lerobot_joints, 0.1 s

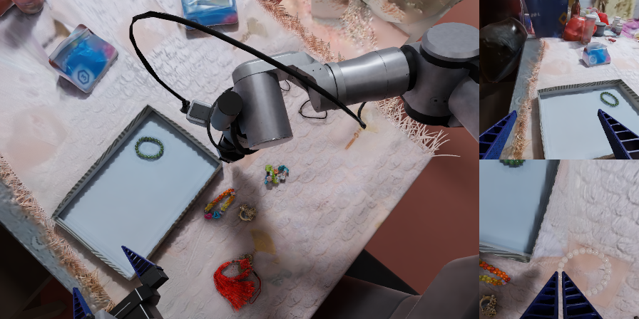R joints -59 -42 53 -89 -56 79 -55, 440 -133 70, 24 9 -97, 34 -94 0, 7. L joints 13 10 -1 -133 18 39 94, 435 212 197, 95 -16 -29, -15 -99 5, 103. Camera 284 27 861, 14 -17 -97, -76 -65 0
{"right_j1.pos": -59.3, "right_j2.pos": -41.5, "right_j3.pos": 53.4, "right_j4.pos": -89.0, "right_j5.pos": -56.2, "right_j6.pos": 79.1, "right_j7.pos": -55.2, "right_grip.pos": 7, "left_j1.pos": 12.8, "left_j2.pos": 10.4, "left_j3.pos": -0.5, "left_j4.pos": -132.7, "left_j5.pos": 17.6, "left_j6.pos": 38.9, "left_j7.pos": 93.5, "left_grip.pos": 100}

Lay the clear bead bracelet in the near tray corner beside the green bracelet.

{"right_j1.pos": -65.3, "right_j2.pos": -31.3, "right_j3.pos": 55.0, "right_j4.pos": -78.8, "right_j5.pos": -54.5, "right_j6.pos": 79.9, "right_j7.pos": -53.9, "right_grip.pos": 0, "left_j1.pos": 12.8, "left_j2.pos": 10.4, "left_j3.pos": -0.5, "left_j4.pos": -132.7, "left_j5.pos": 17.6, "left_j6.pos": 38.9, "left_j7.pos": 93.5, "left_grip.pos": 100}
